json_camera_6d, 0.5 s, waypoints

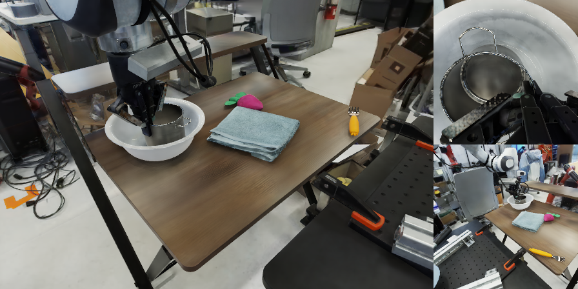R -141 -31 559, 5 80 59, -53 53 -66, 3. Camera 374, -1 -81 -59
{"arm": {"position": [-0.141, -0.031, 0.559], "rotation": [0.844, 0.284, -0.455, -0.534, 0.525, -0.662], "gripper": 0.003}}

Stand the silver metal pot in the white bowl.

{"arm": {"position": [-0.149, -0.023, 0.565], "rotation": [0.845, 0.305, -0.439, -0.534, 0.505, -0.678], "gripper": 0.000}}
